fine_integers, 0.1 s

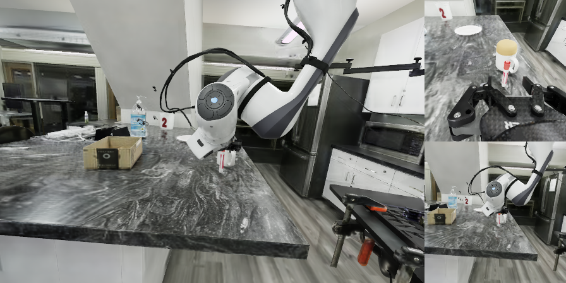R 612 -177 120, 11 -88 -46, -99 -12 -1, 67. Camera 503 422 273, 22 -95 -21, -97 -24 8
61184,-17694,12000,16620,-14815,10157,6673

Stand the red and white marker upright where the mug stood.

60666,-17360,12448,16553,-14866,10030,6698
